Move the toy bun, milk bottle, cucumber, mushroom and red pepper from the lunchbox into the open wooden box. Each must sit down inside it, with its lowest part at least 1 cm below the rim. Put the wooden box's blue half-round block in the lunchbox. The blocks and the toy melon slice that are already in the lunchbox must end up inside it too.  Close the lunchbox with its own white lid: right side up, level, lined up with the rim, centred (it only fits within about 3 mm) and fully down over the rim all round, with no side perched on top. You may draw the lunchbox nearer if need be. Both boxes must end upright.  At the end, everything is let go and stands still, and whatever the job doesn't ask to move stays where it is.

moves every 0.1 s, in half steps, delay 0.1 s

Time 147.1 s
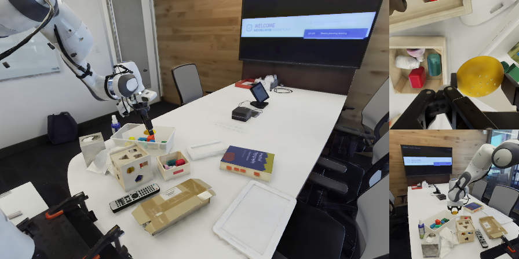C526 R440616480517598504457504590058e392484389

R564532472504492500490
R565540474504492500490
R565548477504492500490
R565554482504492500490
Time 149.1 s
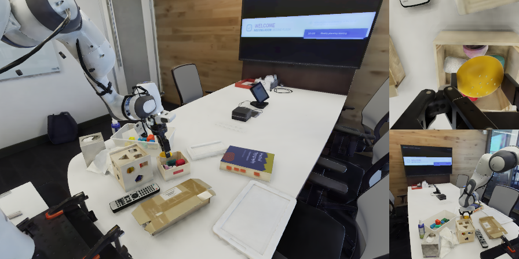C526 R461634458517598495458512590058e403490391

R521502529508492497490
R521502529508492497490
R518502527507494499490
R513504522504496500490
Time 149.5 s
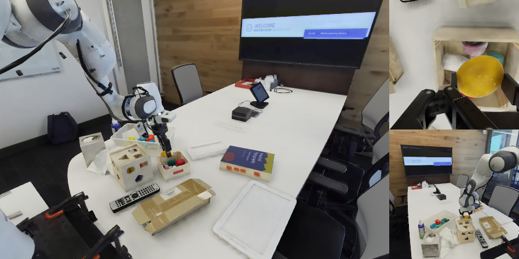C526 R462633459518598497457511589058e403490391

R507504517
R501504512
R496502507
R496502503
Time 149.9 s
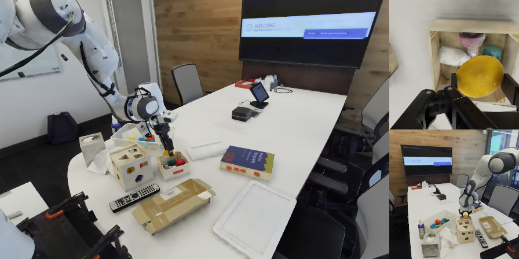C526 R464634462518598499455509589058e405491391

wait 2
R497498496
R499498497
R497498496
R497498496
R497498496
R497498496
R497498496
R501520498492502503490
R503540499487502504490
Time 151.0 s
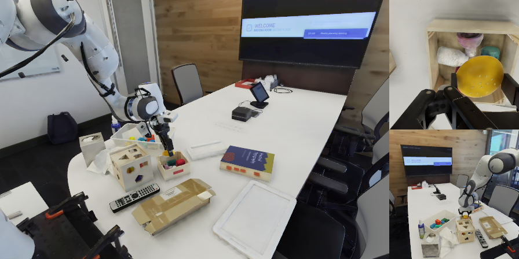C526 R463634462518598499455509589058e405492391

R504542502487502504490
R504548509492502503490
R504548511
R502540510499502502490
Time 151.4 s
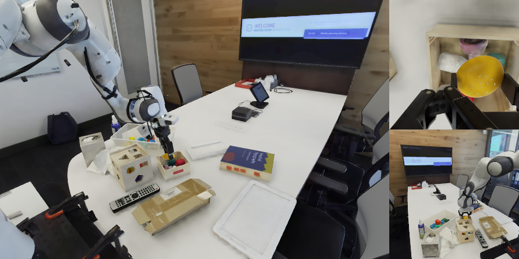C526 R463640461516598494455513588058e406496393

R502536510
R502530510
R504522511
R504520511
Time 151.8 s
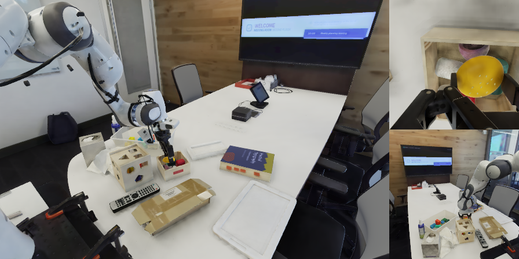C526 R463644461516599493455513588058e407500394

R502520510
R500514504
R499510497498502499490
R499504497
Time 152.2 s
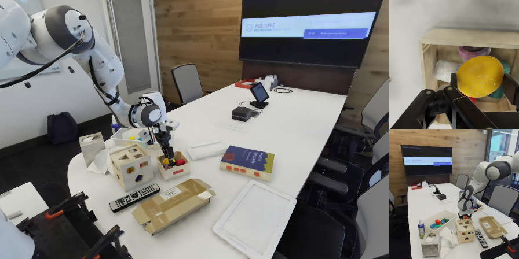C526 R463645461515599493455514588058e407501394

hold
hold
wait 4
R501502498498502499514
R500502500498502499508
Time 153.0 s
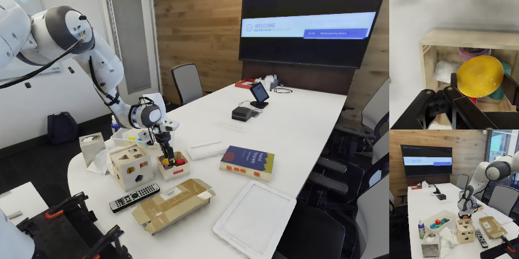C526 R463646461515599492455514588058e407501394

R500500500498500499508
hold
hold
hold
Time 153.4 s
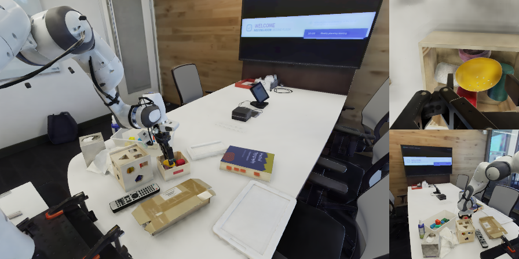C526 R462646460515599492456514589066e407501394

R504500500
R504500500
hold
hold
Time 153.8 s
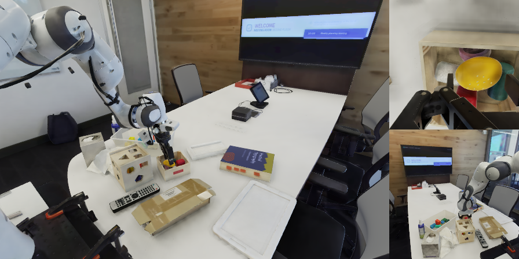C526 R463646461515598492456514588066e406501394

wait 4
R496460489
R491422478497500501500
R497392474499498502500
R502372470
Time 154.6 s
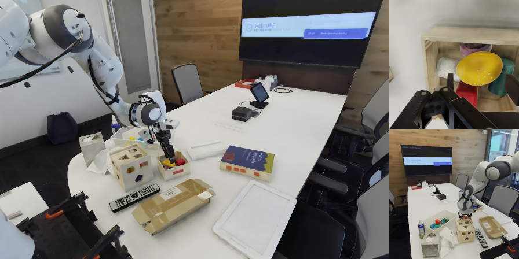C526 R464643461517598492456515588066e406499394

R522388453503492508500
R541416436504484511500
R550444429504480511500
R559468424504480511500
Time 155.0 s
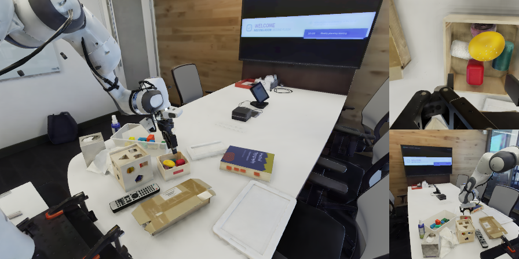C526 R469629458516598493454514588066e407489389

R558482431505480512500
R557490437506480510500
R559492440507480508492
R560492443507480508492
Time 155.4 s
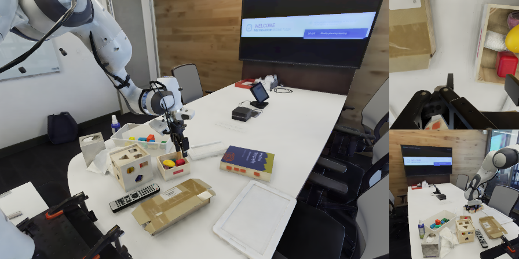C526 R483628446512599493448513584063e416486385

R558492447507480508495
R560490448507480508500
R565490448507480508500
R566490450508478506500
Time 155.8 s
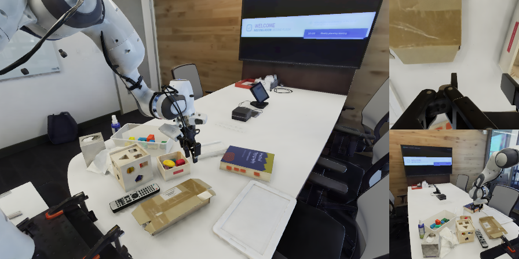C526 R492628438510599493443511581058e423486381

R569492452510478507500
R570492455508478506500
R572494456508480506500
R572496456508480506492
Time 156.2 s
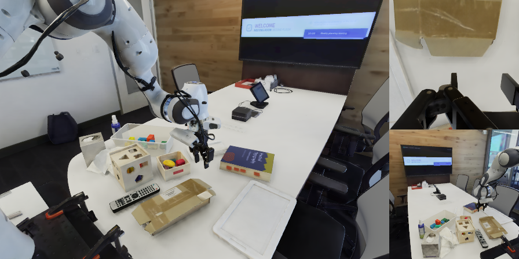C526 R503629429507600495437508577058e432486376

R573500454508480506492
R573504454505480507495
R574506452505480507500
R575506453505480507500
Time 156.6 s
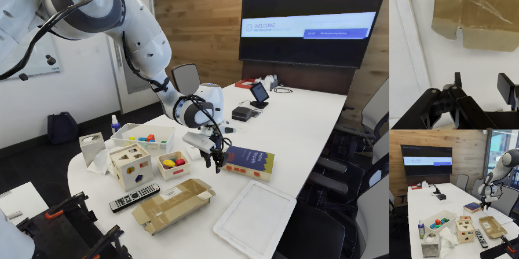C526 R516628419504600498431505573050e440488370

R574506455505480507500
R571506457505480507500
R563506465504482504500
R552504473504484504500
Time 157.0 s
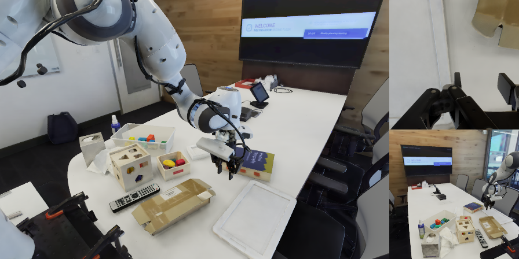C526 R525629412502600498427502569050e446490365

R543504481505486503500
R533502488505486503500
R530502490504488502500
R521500495504490502500
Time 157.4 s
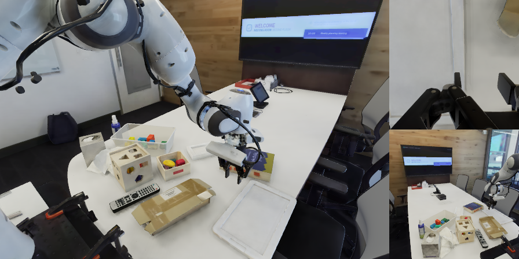C526 R532630407500600499425501566050e450493362

R518498496504490502494
R513496496504492502494
R513496491503492499500
R513494488503492499500
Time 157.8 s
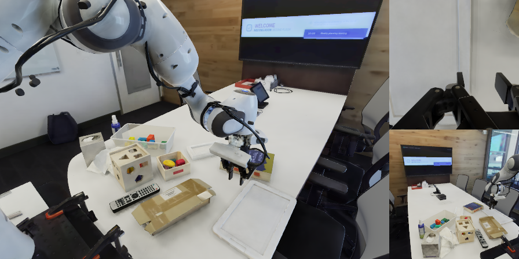C526 R534630405500600499424501565044e451494361

R513494488503492499500
R510494494503492499500
R508494497503492499500
R504494500503492499500
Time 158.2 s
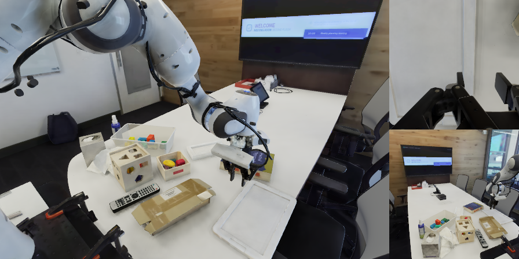C526 R535630404500600498424501565044e451494361

R504494502504494500500
R504494502504494500500
R504494502504494500500
R504496502
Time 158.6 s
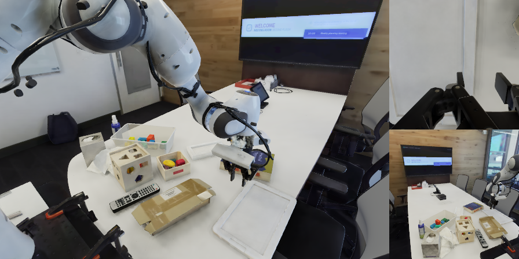C526 R535630404500600499423501563044e452494360

R501496503
R499496502
R498496504
R499496502
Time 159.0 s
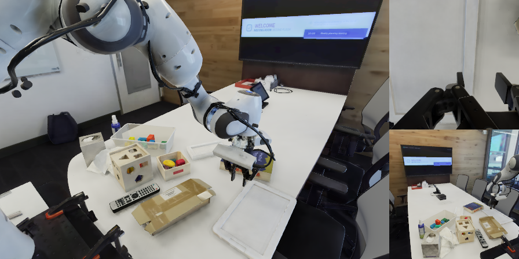C526 R536629404500600500422500562044e452494359

hold
hold
R497500496
R497500496
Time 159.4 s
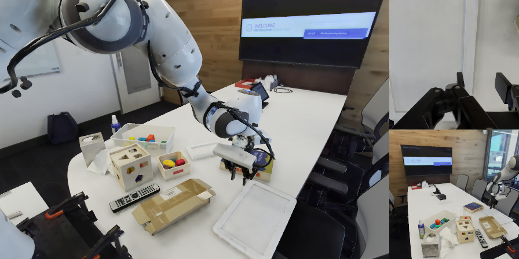C526 R536629404500600501422500562044e452494359

R496500496
R504530502
R512558508501502498500
R514564512
R516586513
R516598513
R518602514
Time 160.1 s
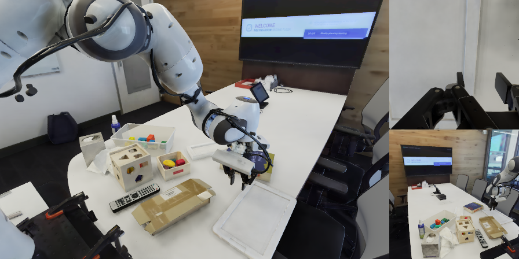C526 R535636404500600500421500562044e454498360

R518584514
R518574514
R518564514
R518558514
